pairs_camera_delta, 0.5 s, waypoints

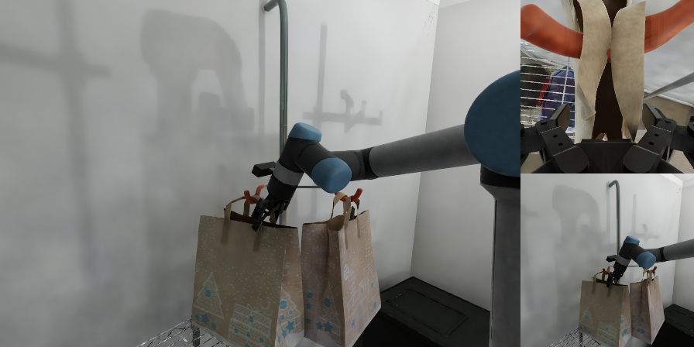R 13 143 869, -35 84 41, 60 -13 79, 77. Camera 596, 1 -98 -17

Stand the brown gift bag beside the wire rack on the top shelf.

position x=+1 y=+1 z=+0 rotation rx=+0.0 ry=+0.2 rz=+0.1 grip=-72
